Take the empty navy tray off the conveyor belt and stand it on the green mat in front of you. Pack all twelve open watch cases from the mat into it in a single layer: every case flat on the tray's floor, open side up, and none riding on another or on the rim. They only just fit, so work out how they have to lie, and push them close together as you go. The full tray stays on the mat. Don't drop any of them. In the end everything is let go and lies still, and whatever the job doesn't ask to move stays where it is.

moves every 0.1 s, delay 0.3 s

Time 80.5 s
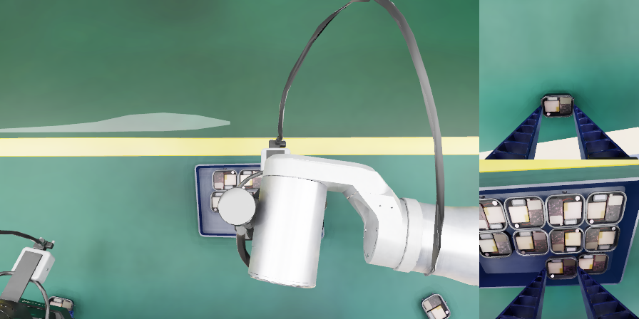C583 R513674242501600500600499501044e574590233 L422676205500600500598500481044e380560188

R502500499501500501506
R501499499
R501500500
R500500500
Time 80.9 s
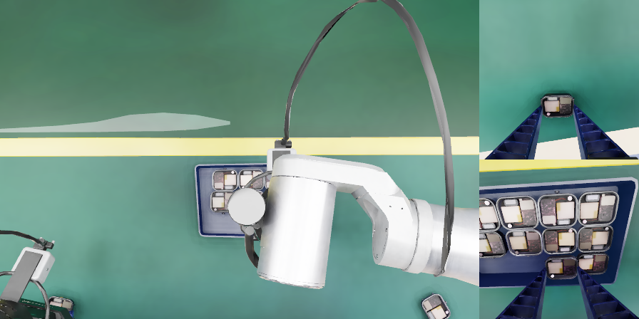C583 R515674242500600500600500502044e576589232 L422676205500600500598500481044e380560188

R500500500500500500514
R500500500500500500505
hold
hold
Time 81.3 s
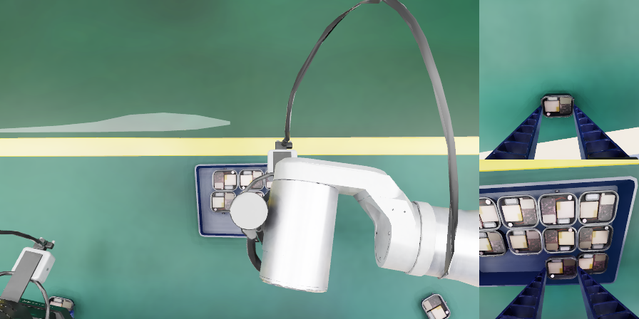C583 R515674242500600500600500502050e576589232 L422676205500600500598500481044e380561188

hold
hold
R500492500 L499492500
R500484500 L499485500
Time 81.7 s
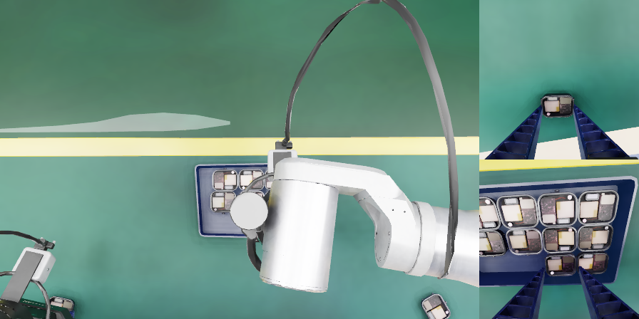C583 R515673242500600500600500502049e577589232 L423676205500600499598500481044e380559188

R507479497500504500500 L501475502
R515479493500509500500 L503469503501499500490
R524487488500511501500 L516478510501498500490
R529496484500511501500 L527490514
R531500482500511500500 L535494516501499499490
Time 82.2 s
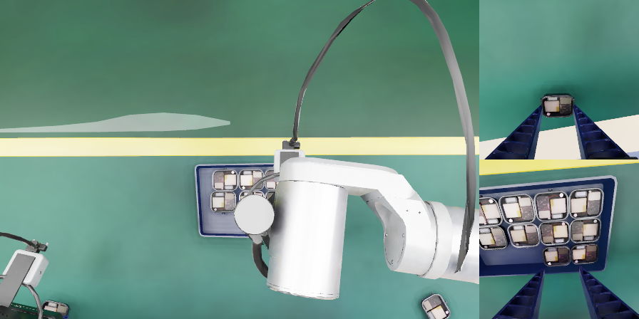C583 R519667241501600500600499495049e581587231 L423667205500600500598500482044e380557189

R518499487500507501500 L521495511
R519499488500508501500 L522498511500499499490
R526500486500511501500 L527501514500497500490
R532502482499512500500 L533502518
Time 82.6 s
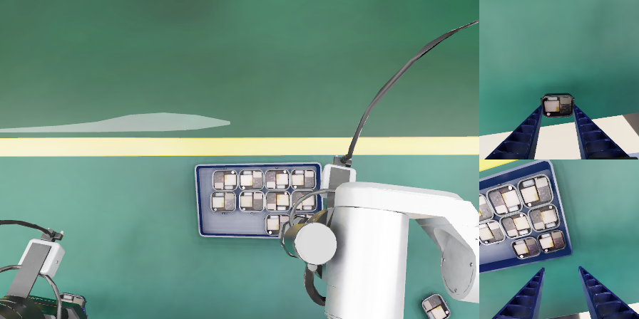C583 R530666235501600500598499480049e593585226 L434664210500600500599500485044e382562194

R519501488500508500500 L521501512
R517501489500507500500 L521501512500498500490
R521501488500510501500 L526502514500497501490e519530518
R527502485500513500500 L533502518500498500490e525532520
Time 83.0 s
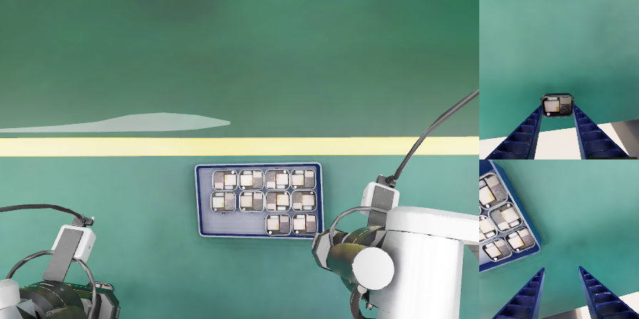C583 R541666229501600500594499466049e604583218 L445664215501600500599499487044e387573201

R516500490500508501500 L521501512
R515500490500508501505 L520501513501498500490
R518500490500511501505 L526502514
R523501487500513500500 L533502516500498500490
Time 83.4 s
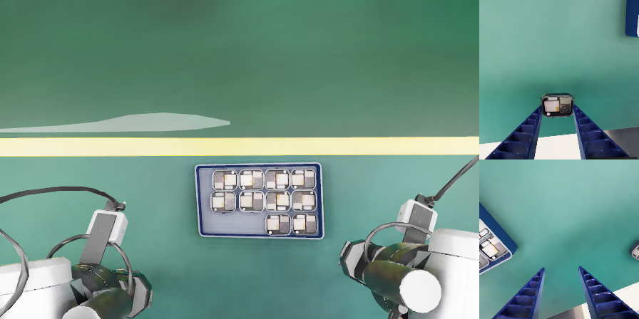C583 R550667225500600500588499452049e611579211 L456665220500600500599500490044e395583208

R522501488500512500500e516489475 L531502516
R522501486500512500500e515487475 L531502516500498500490
R516501490500510500500 L523502512
R517501490500508500500 L523502512500498501490e523500518
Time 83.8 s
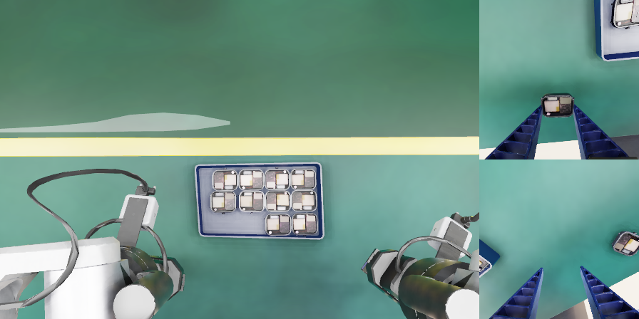C583 R558667220500600500579500438054e618574203 L468665226500600500600500493044e405589216

R519501490500509501500 L527503514499497501490e528499521
R522501488499510500500 L529502516
R519501489500509500500 L525502514500498500490
R516500490500508500500 L522502512500497500490
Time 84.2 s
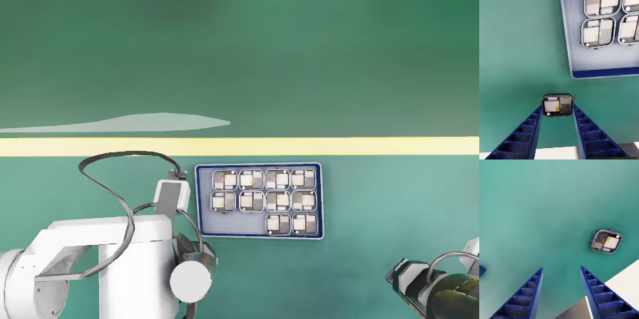C583 R568668216500600500568500426054e623567195 L481666232500600500600500496044e417592223

R515500490500507500500 L521502511
R513500493500506501500 L519501510e520493513
R512501493500506501500 L517501509500498501490e519491513
R512501494500506500500 L514501510
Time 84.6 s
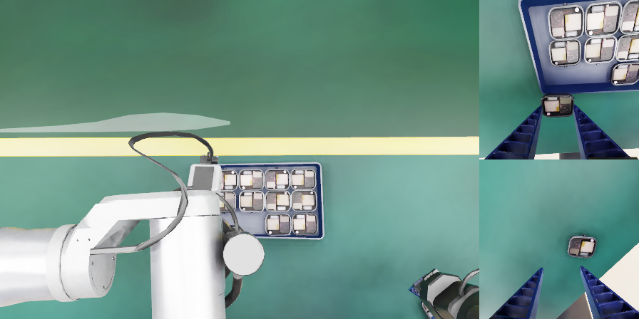C583 R575668212500600500559500419054e625560190 L490667236501600500600499498044e427591228

R512501494500505499500 L514501508
R511501496500504500500 L512501507
R508501496500504500500 L511501506
R506501497 L507501504500499500490
